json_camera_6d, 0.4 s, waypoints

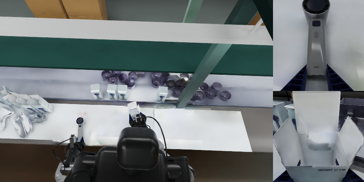R -18 172 1229, -38 -67 64, 92 -34 19, 68. L -452 372 1257, -6 -46 89, 100 -6 4, 35. Camera 1304, 1 -47 -89
{"right": {"position": [-0.018, 0.172, 1.229], "rotation": [-0.087, -0.659, -0.747, 0.921, -0.339, 0.192], "gripper": 0.068}, "left": {"position": [-0.452, 0.372, 1.257], "rotation": [-0.033, -0.888, -0.458, 0.997, -0.059, 0.043], "gripper": 0.035}}

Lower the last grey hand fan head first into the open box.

{"right": {"position": [-0.017, 0.172, 1.229], "rotation": [-0.087, -0.659, -0.747, 0.921, -0.339, 0.192], "gripper": 0.065}, "left": {"position": [-0.446, 0.331, 1.224], "rotation": [-0.123, -0.921, -0.370, 0.992, -0.127, -0.016], "gripper": 0.000}}
